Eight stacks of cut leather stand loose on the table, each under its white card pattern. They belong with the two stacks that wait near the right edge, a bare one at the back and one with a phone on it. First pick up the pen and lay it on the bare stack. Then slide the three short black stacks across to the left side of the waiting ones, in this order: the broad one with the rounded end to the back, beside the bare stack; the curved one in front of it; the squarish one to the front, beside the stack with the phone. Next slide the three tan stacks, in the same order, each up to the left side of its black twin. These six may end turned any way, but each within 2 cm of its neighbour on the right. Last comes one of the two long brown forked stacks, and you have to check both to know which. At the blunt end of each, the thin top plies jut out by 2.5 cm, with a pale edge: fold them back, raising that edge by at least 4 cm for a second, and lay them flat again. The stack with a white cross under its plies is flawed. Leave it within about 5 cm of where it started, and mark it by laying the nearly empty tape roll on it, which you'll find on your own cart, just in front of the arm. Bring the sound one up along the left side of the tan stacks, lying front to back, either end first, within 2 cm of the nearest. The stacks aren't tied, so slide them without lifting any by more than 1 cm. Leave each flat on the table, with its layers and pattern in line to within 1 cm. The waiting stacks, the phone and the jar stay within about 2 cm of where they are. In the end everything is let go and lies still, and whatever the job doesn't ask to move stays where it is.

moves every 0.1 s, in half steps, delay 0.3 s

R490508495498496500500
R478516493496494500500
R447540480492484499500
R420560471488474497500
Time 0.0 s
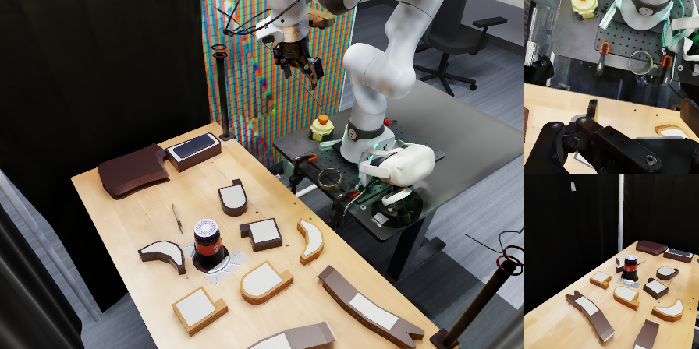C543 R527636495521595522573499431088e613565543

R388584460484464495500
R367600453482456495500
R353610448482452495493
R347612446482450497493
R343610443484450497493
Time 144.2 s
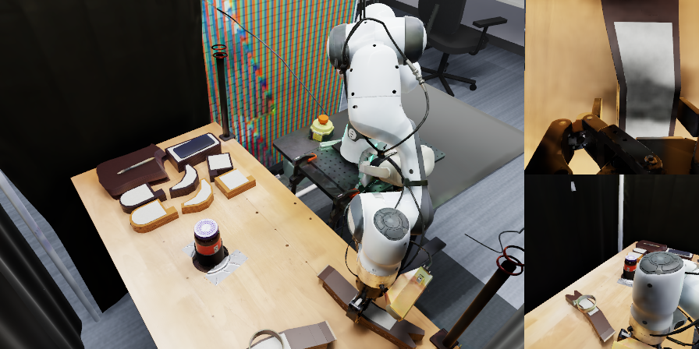C543 R565731374501600499431501428080e565593467

hold
hold
hold
hold
R502500500500498500460
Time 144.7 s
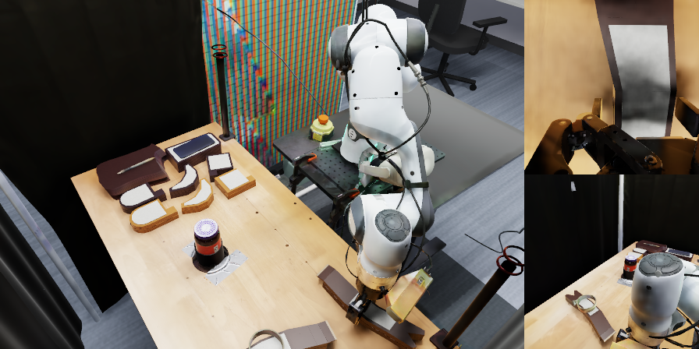C543 R565732374500600499431500428080e566594466

R502500500500498500460
R502500500500498500460
R502500500500498500460
R502500500500498500460
R502500502500498500460
R502500502500498498460
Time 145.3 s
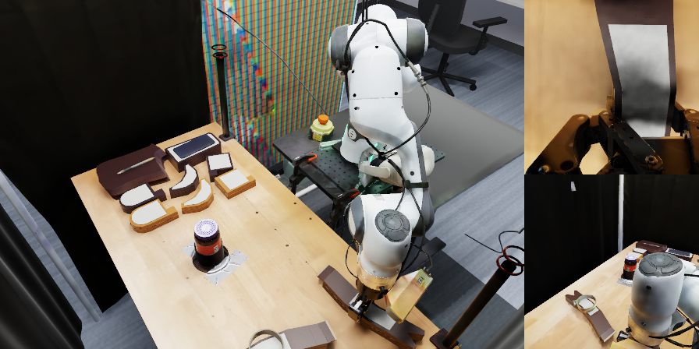C543 R565732374500600499431500428055e566594466

R502500502500498498460
hold
hold
hold
hold
R495488508
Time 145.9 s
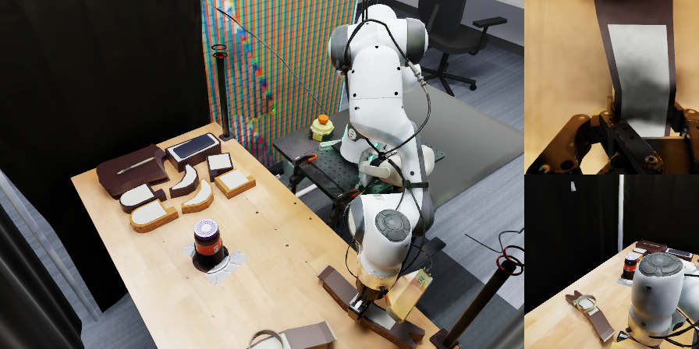C543 R565732374500600499431500428055e566594466

R489478515500498498490
R470478536500494500490
R454476557500490500490
R434476584500486500490
R421476601500482500490
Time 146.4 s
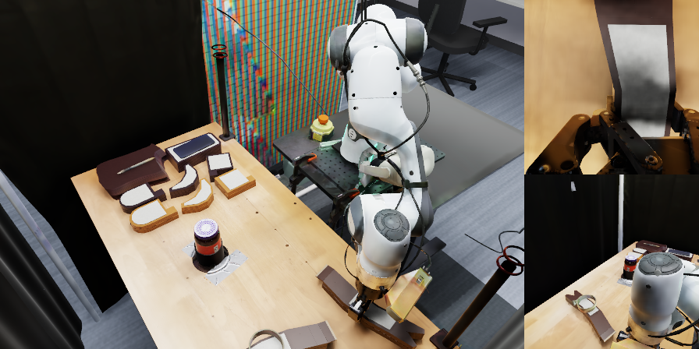C543 R564731374501600499432500426055e565593467

R416476613500480502490
R416476619500480502490
R420478619500480502490
R422478619502478502490
R422478617502478502490
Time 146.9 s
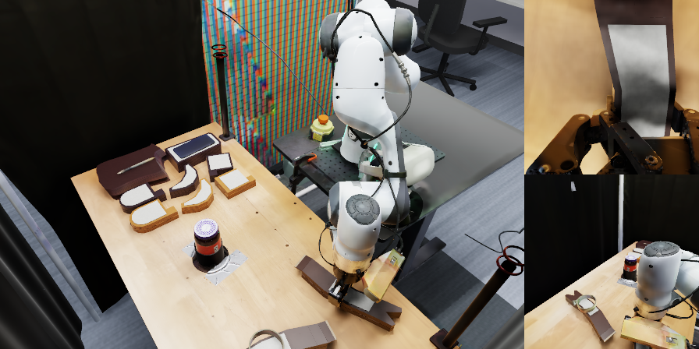C543 R551731386501600499441500420055e560589473

R420478613500478502490
R418480611500480502490
R417480609500480502490
R415480607500478502490
R413480602500476502490
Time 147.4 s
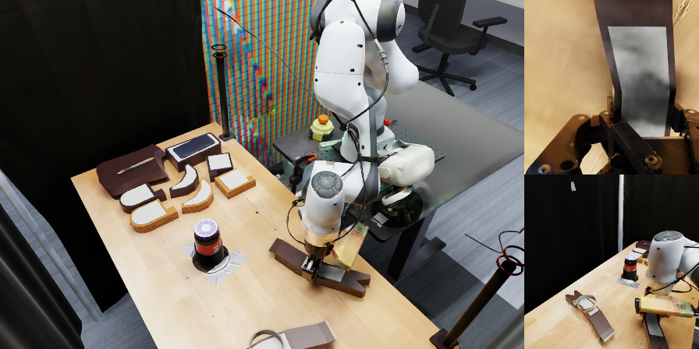C543 R535732404501600500453500412055e554584483

R411480600500474500490
R411482596500472500490
R409484594500470502490
R410486592500468502490
R408492588500464502490
